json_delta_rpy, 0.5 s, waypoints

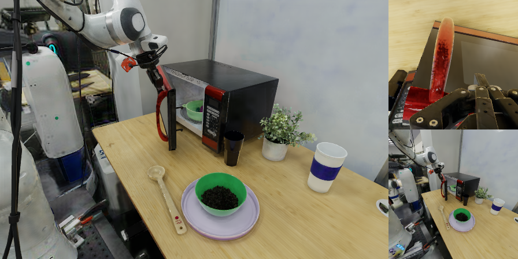R 525 226 260, 25 -8 -96, 28 96 -1, 0. Camera 58 -473 572, 59 63 -50, 73 -68 1

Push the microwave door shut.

{"arm": {"position": {"x": 69.6, "y": -32.3, "z": -3.0}, "rotation": {"roll": 0.4, "pitch": 0.1, "yaw": 7.9}}}
